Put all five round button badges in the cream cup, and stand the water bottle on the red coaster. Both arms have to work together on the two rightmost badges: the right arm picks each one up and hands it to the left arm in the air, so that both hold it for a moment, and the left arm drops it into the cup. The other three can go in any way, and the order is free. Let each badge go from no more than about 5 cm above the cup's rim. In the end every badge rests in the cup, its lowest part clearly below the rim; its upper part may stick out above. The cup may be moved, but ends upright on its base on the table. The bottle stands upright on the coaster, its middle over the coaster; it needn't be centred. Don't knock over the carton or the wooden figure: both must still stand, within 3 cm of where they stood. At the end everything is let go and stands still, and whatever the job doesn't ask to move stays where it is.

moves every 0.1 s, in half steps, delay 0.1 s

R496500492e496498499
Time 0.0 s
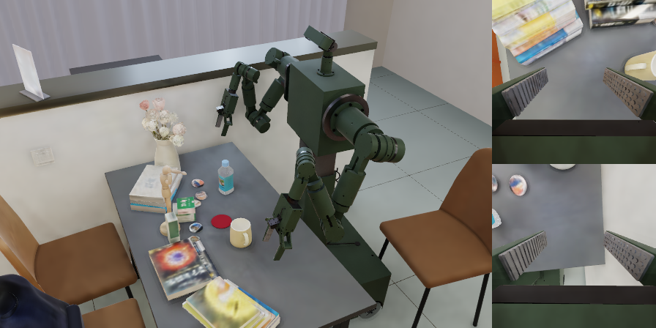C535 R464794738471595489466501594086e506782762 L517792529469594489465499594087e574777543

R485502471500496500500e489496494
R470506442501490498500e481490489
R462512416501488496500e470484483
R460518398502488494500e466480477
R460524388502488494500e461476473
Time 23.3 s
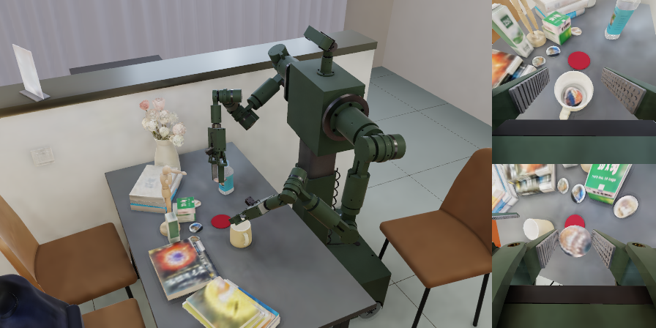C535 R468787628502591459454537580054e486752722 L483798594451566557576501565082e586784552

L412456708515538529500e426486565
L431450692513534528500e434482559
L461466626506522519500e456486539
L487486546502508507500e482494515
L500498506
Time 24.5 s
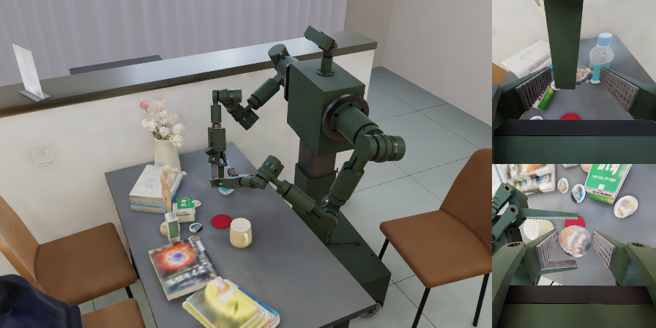C535 R468787628502591459454537580054e486752722 L469788633455551574588512545076e573782563

L500500500500500500492
L500500500500500500492
L500500500500500500492
L500500500500500500492
L500500500500500500492
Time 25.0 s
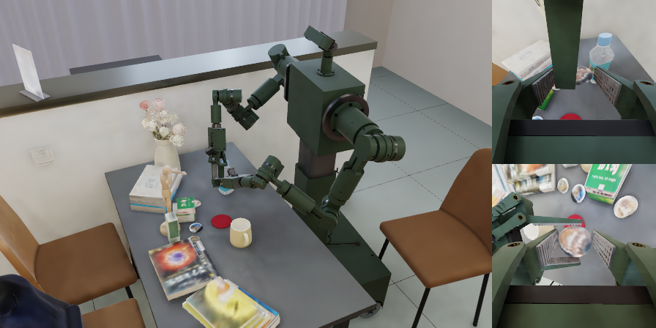C535 R468787629502591459454537580054e486752722 L468788633455551574588512545058e573782563

L500500500500500500492
L500500500500500500492
L499500502500500500494
L499500502500500500495
L500500500500500500495
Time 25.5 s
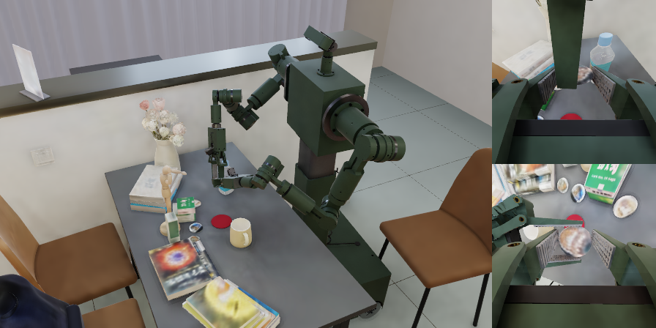C535 R468787629502591459454537580054e486752722 L468788633455551574588512545055e573782563

L500500500500500500506
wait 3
R500500500500500500518
R500500500500500500518
R500500500500500500514
hold
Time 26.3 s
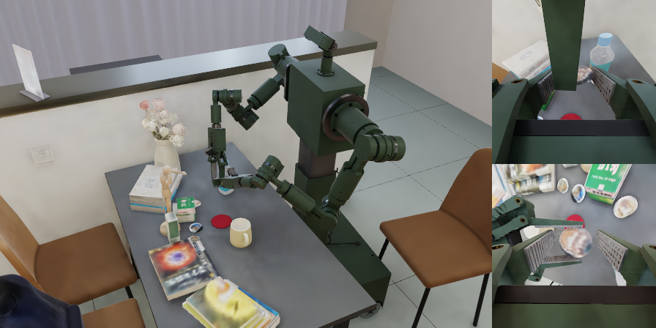C535 R468787629502591459454537580070e485751722 L468788633455551574588512545055e573782563

hold
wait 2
R498466510
R499430521
R498454510
R498490499e505500493
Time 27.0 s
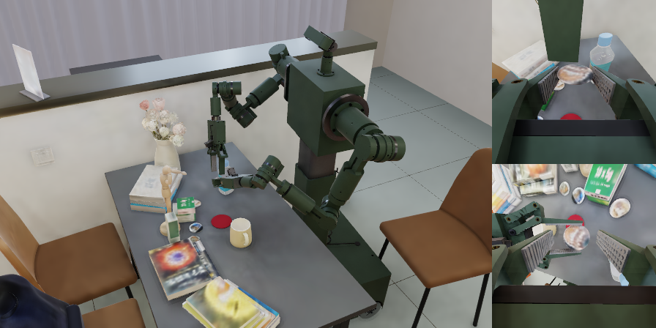C535 R468779631501591459454537580070e484749721 L468788633455551574588512545055e573782563

Re506504494
hold
hold
hold
L511512470498498495500e507502486
L536536394493492485500e525504449
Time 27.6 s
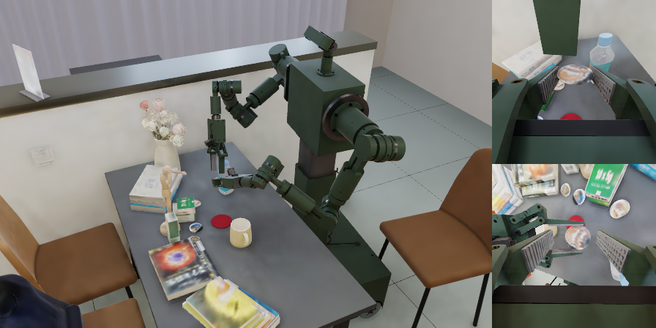C535 R468779631501591459454537580070e484748720 L469790630456552573588511546055e575781559

L565552319488484474500e546504415
L588546292482482472500e555496401
L588526315481484476500e549490411
L558512381486490486500e534490442
L520502456495496496500e514496479
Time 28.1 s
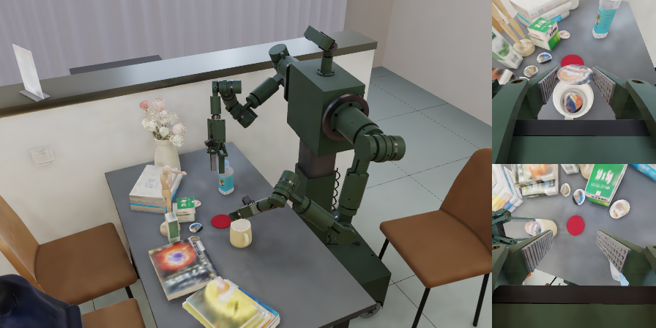C535 R468779631501591459454537580070e484748720 L489799585460570559583500556055e584781542

L505500493
hold
hold
hold
L500500500500500500516
L500500500500500500516
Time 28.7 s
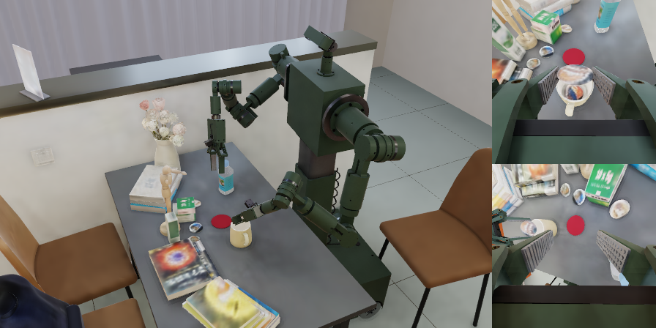C535 R468779631501591459454537580070e484748720 L490799584460571558582500557057e585781540

L500500500500500500512
hold
hold
hold
hold
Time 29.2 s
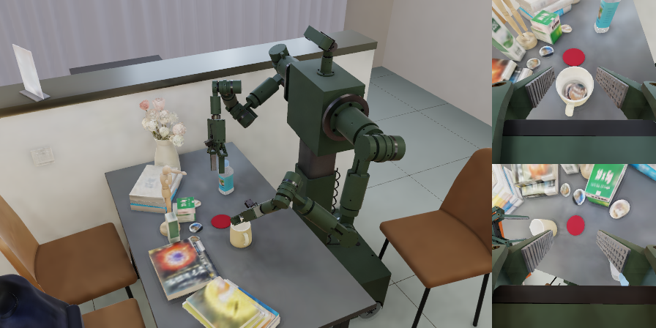C535 R468779631501591459454537580070e484748720 L490799584460571558582500557069e585780540

L500480500
L500460500
L498474499
L498494499
hold
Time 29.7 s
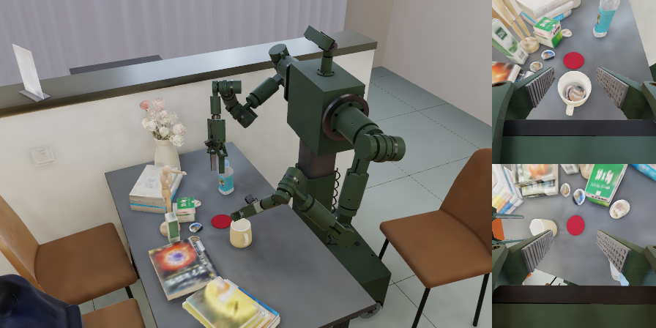C535 R468779631501591459454537580070e484748720 L490794584460570559582500557069e582779539

hold
L495502502e497500501
L481508506501498496500e487498506
L465514515505496493500e473494509
L449518522505496491500e461490514
L439524529502494490500e449484518
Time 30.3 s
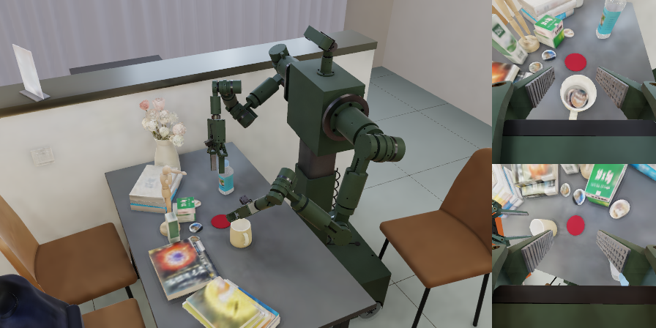C535 R468779631501591459454537580070e484748720 L483797587462571559581494559069e576777541

L432530535500494487500e444478520
L430534541499496485500e436472524
L427536544497494486500e432466529
L428538546492494487500e433462531
L433540544488496487500e431454532
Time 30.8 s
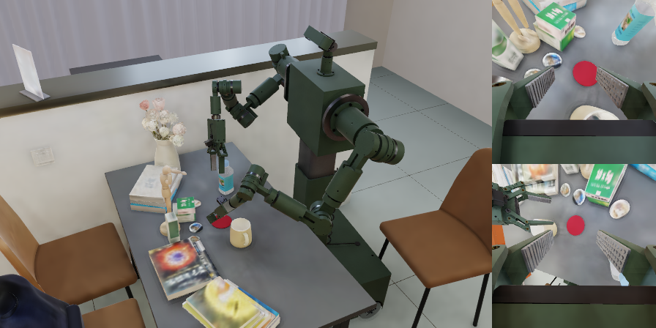C535 R468779631501591459454537580070e484748720 L463808598469578555575485564069e560769548

L438540537485496488500e435450532
L445536529482496491500e439448533
L451532518479498493500e445446533
L456528510479498494500e449446535
L461520503480498497500e459450532
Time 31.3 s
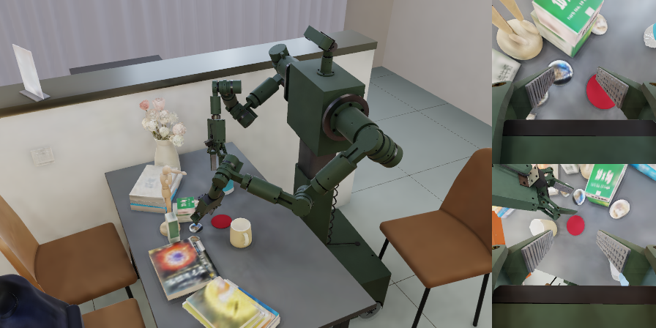C535 R468779631501591459454537580070e484748720 L448819604474589539572491569069e544756557

L467514497482498498500e467454526
L473508492483498500500e475462523
L482506491487498500500e483474517
L489502494492500499500e490484509
L494500498e497494503
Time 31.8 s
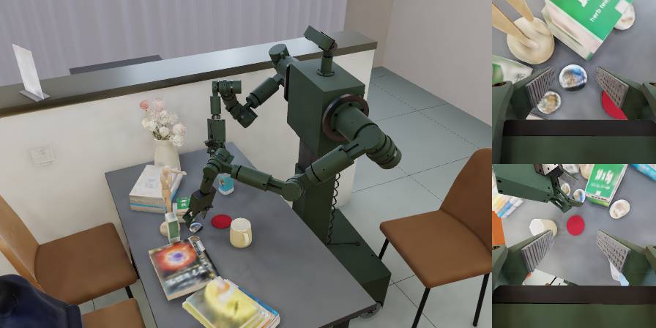C535 R468779631501591459454537580070e484748720 L442822603475593526571499571069e537747562

hold
hold
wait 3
L500504500
L500506500
L500504500
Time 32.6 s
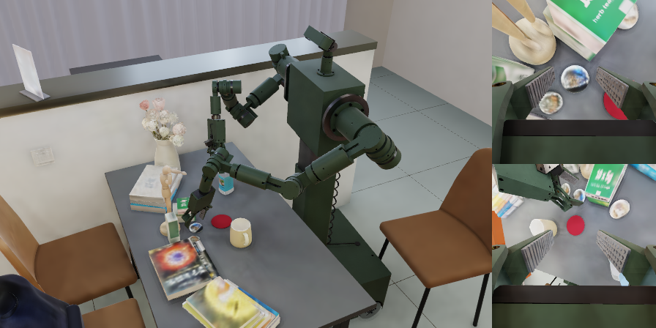C535 R468779631501591459454537580070e484748720 L442822603475593525571500571069e537746563

L500504500
L499504502
L499506502
L500506500
L500504500
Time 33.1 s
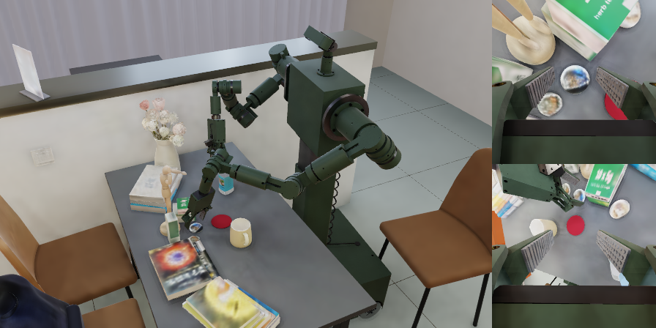C535 R468779631501591459454537580070e484748720 L441823603475593526571500571069e537746563

L500504500
L500504500
L500506500
L500504500
L500504500
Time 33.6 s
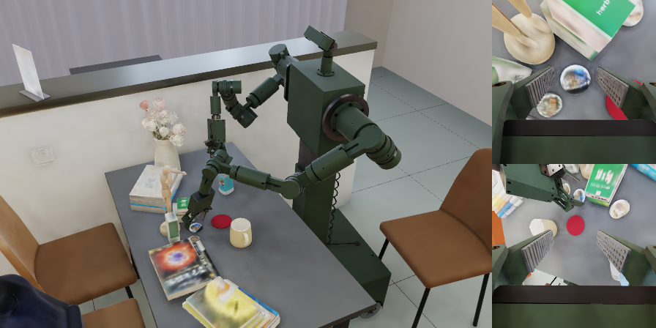C535 R468779631501591459454537580070e484748720 L441824603475593525571500571069e537746563

L500504500
L500504500
L500506500
L502506501
L502504501
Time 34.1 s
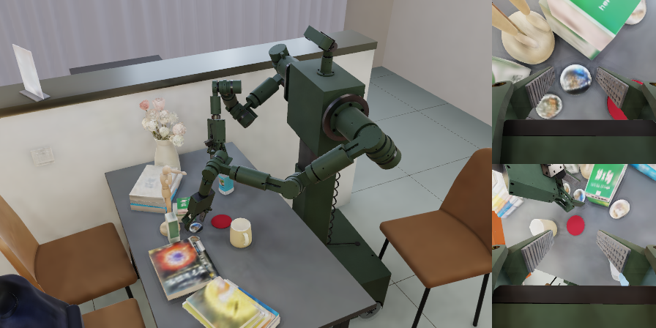C535 R468779631501591459454537580070e484748720 L441826603475593526571500571069e537746564

L500504500
L500506500
L500506500
L500506500
L502504501
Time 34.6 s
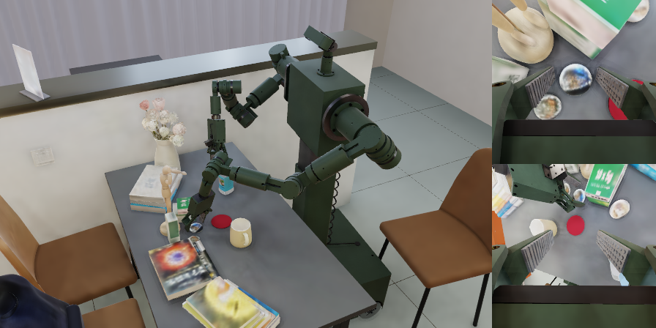C535 R468779631501591459454537580070e484748720 L441827603475593526571500571069e537746564

L502504501
L500506500
L500506500
L500504500
L500504500
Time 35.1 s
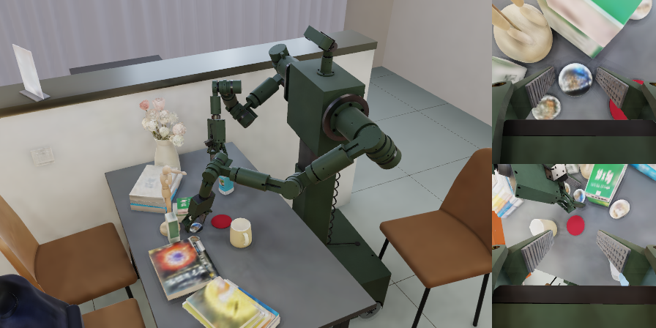C535 R468779631501591459454537580070e484748720 L441828603475593525571500571069e537747564

L500506500
L500506500
L500500500
L500500500
L502500501
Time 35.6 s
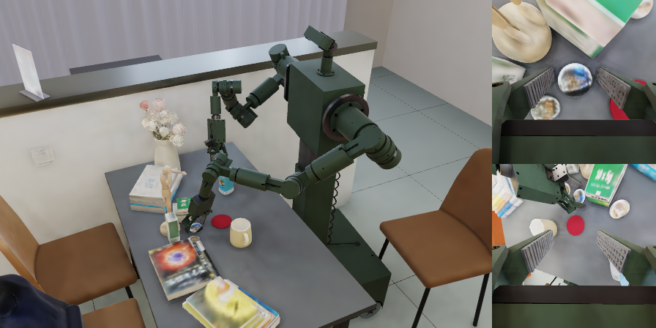C535 R468779631501591459454537580070e484748720 L441828603475593526571500571070e537746564

L503498499
hold
hold
hold
hold
L500502500
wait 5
L500498500
L500498500499498502495
L499498502499498502495
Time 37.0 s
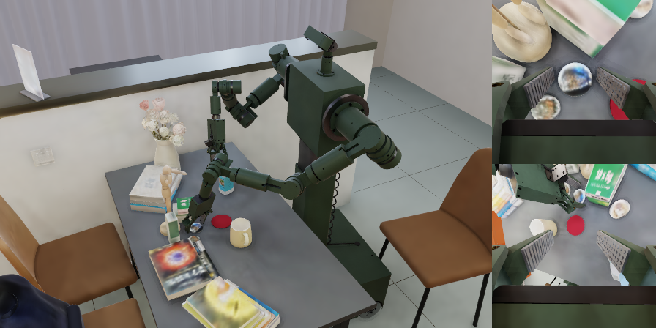C535 R468779631501591459454537580070e484748720 L441828603474593525570500571069e537747564

L502500501500500500494
L501498498500500500494
L500496500500500500494
L500498500500500500494
L500498500500500500494
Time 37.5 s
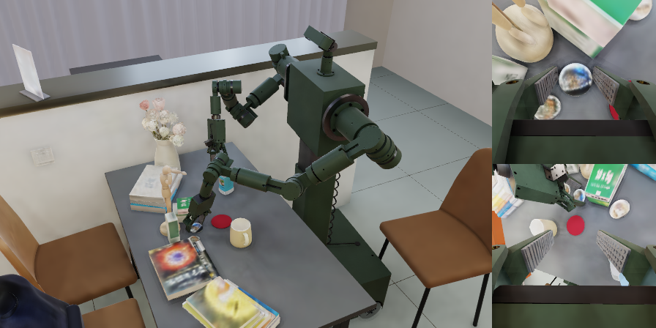C535 R468779631501591459454537580070e484748720 L441828602474593525570500571058e537747564

L499496502500500500494
L499496502500500500494
L500498500500500500495
L500480500499500502495
L500460500499500502507
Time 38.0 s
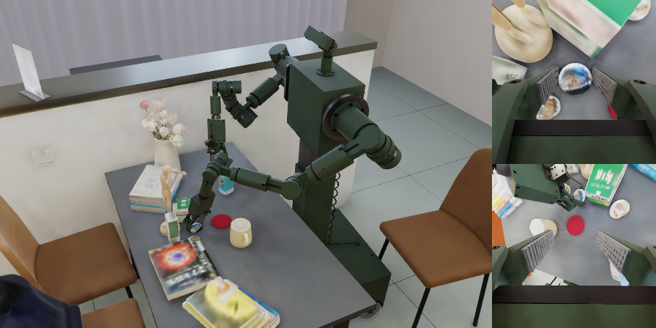C535 R468779631501591459454537580070e484748720 L441825603474593525571500571056e538747563

L512444496
L522428493
L539434486
L557442482
L534472489
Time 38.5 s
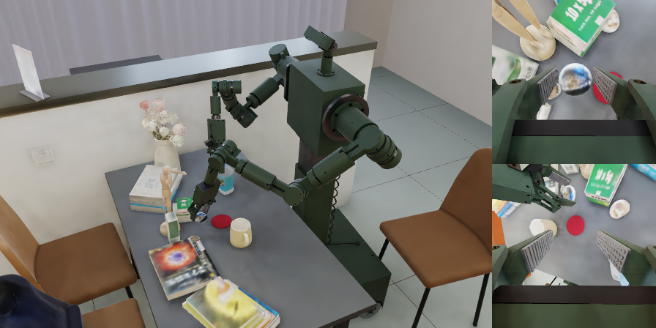C535 R468779631501591459454537580070e484748720 L451809600474593525571500571056e540750558

L505496498
hold
hold
L508496495500502500500e503502492
L531486486501508498500e511508476
L560478475499516497500e519514460
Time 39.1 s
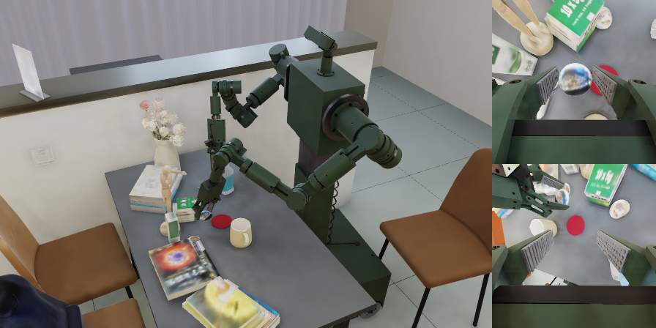C535 R468779631501591459454537580070e484748720 L455807599476593526573499569056e543753553

L585474465497522497500e529518444
L604474459493526495500e533516438
L612476455491530497500e536514436
L607480456491530497500e536512443
L588486462492524497500e531508456
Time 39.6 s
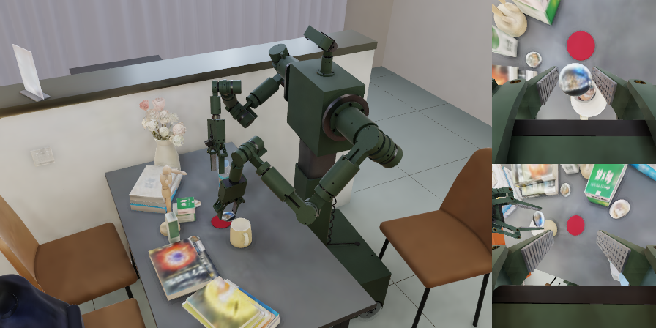C535 R468779631501591459454537580070e484748720 L483800588487596525588499547056e550756540

L554492475494514498500e520504473
L520498490e508502490
hold
hold
hold
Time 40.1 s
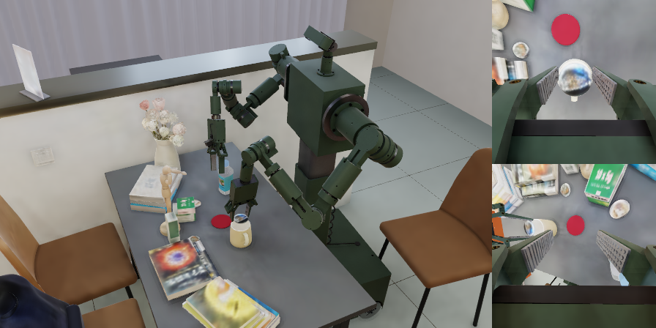C535 R468779631501591459454537580070e484748720 L490799585490597524591500542056e553756535

hold
hold
L500500500500500500514
L500500500500500500510
L500500500500500500507
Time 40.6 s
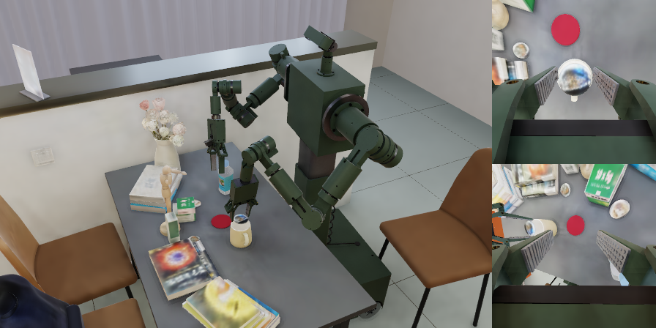C535 R468779631501591459454537580070e484748720 L490799585490597524591500542065e553756535

hold
hold
hold
L500500500500500500495
L500500500500500500495
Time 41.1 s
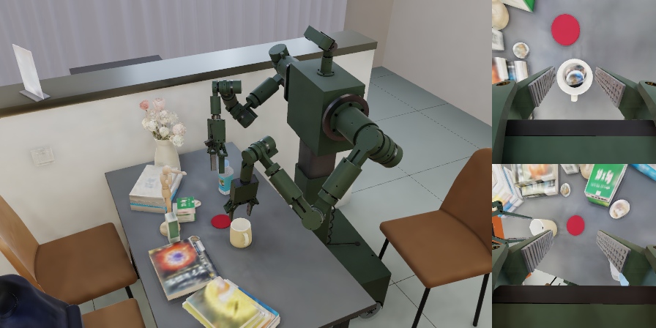C535 R468779631501591459454537580070e484748720 L490799585490597524591500542065e553756535

hold
hold
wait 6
L493500502502498501500e500500500
L475504506504496501500e495498507
L450508508506492502500e488496515
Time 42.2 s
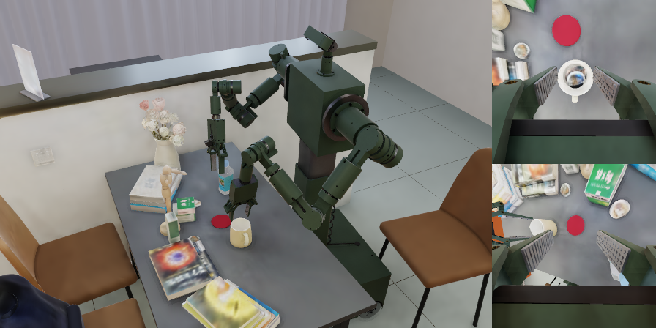C535 R468779631501591459454537580070e484748720 L487799585489596525590499543060e552756536

L431512509508488503500e482492519
L418516509509486505500e479490522
L408520507509486505500e477488528
L405526504509486503500e473484533
L408530501507486505500e473482533
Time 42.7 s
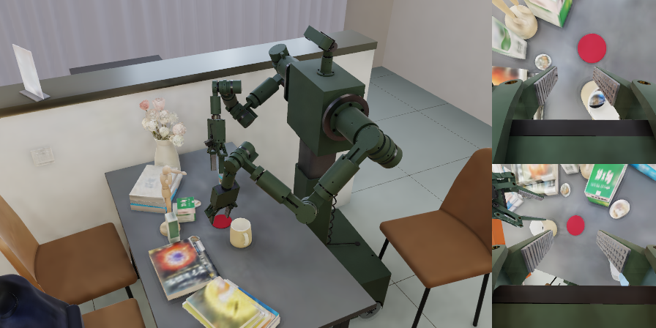C535 R468779631501591459454537580070e484748720 L464805587481593531583499555060e547753542

L416536497505486504500e475482534
L425538496505488504500e478482532
L437540496503490503500e480482531
L452538497501492503500e482484527
L465532498499494502500e486486522
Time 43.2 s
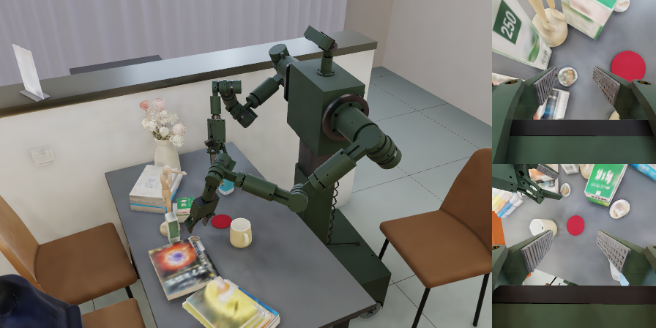C535 R468779631501591459454537580070e484748720 L444816586474591532577500564060e541749550

L477526498500496500500e489488519
L487514500e494492511
L496504501e499498504
hold
hold
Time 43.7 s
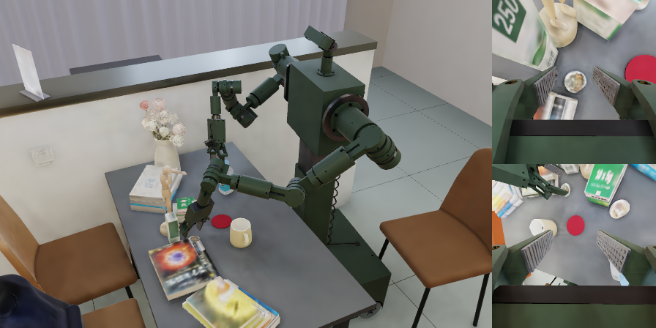C535 R468779631501591459454537580070e484748720 L441819586473591531575500566060e539747554

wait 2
L499512502
L501524503499500502500
L501524503
L502522501
L500520500
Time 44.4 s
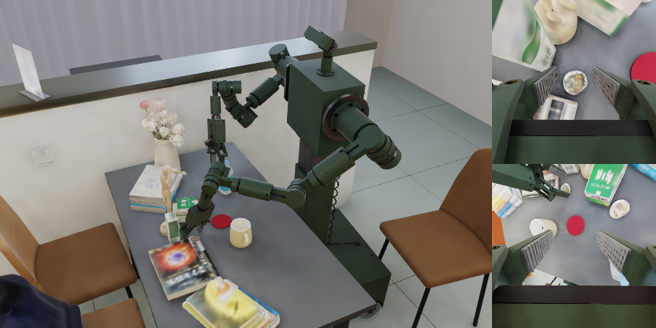C535 R468779631501591459454537580070e484748720 L441824586473591531575500566060e540748554

L500516500
L500512500
L500508500
L500504500
L500502500500500500495
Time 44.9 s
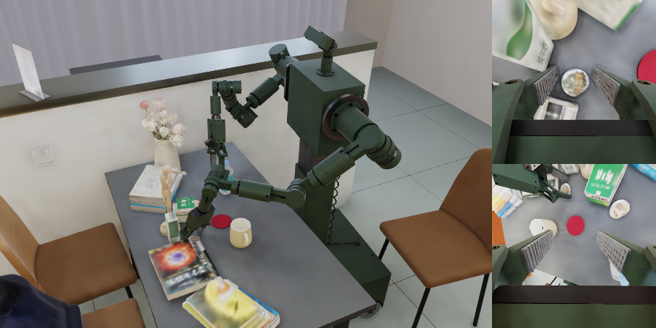C535 R468779631501591459454537580070e484748720 L441827586473591531575500566060e540749555

L500500500500500500495
L500498500500500500494
L500498500498500499494
L500500500498500499494
L500498500500500500494
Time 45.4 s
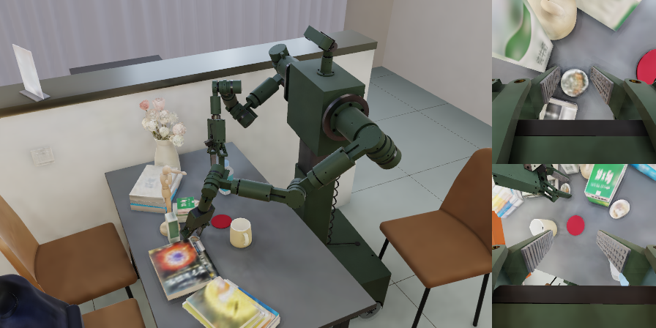C535 R468779631501591459454537580070e484748720 L441827586473591530576500565051e540749555

L501498498500498500494
L498498499500498500494
L500500500500500500495
L500498500499500502495
L500480500
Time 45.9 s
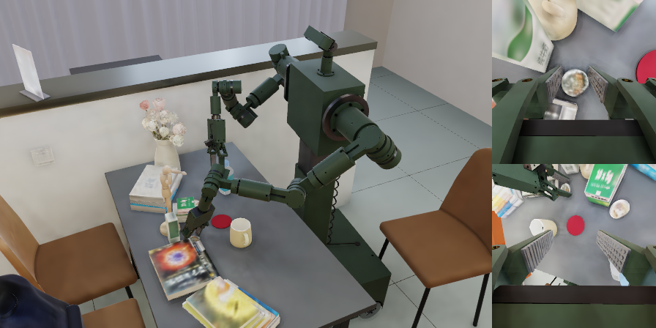C535 R468779631501591459454537580070e484748720 L441827586472591530575501566045e540749554

L501462498500500500507
L510442497
L522428497
L544436497
L561444497
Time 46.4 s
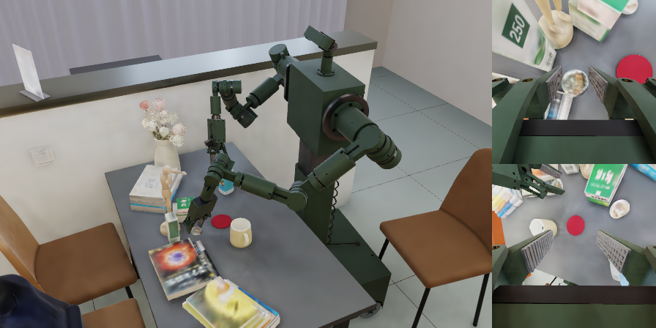C535 R468779631501591459454537580070e484748720 L447811586473591530576501566045e542750552

L537472497
L507496498
hold
hold
L506494500e502500494
L525482501498506499500e507500481
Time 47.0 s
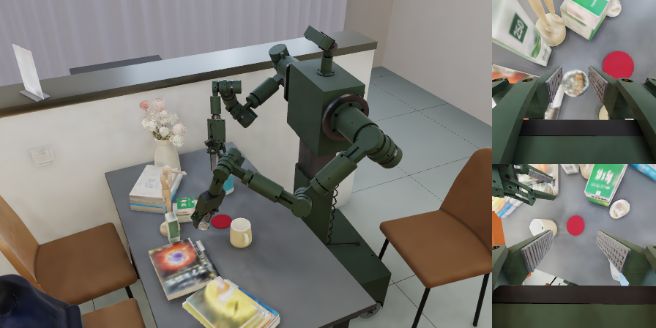C535 R468779631501591459454537580070e484748720 L452807586472591530575501566045e546754547

L552474504496514499500e512500466
L579472505493518495500e519500454
L600476504490520492500e521500448
L612482502488524491500e525500449
L613492498488524491500e525500454
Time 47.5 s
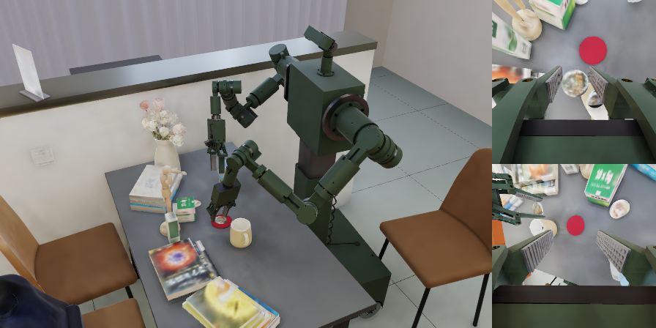C535 R468779631501591459454537580070e484748720 L475800587483595527586501550044e549754538

L595498496490518492500e523498461
L560500494493512495500e513498477
L520500497e505500491
hold
hold
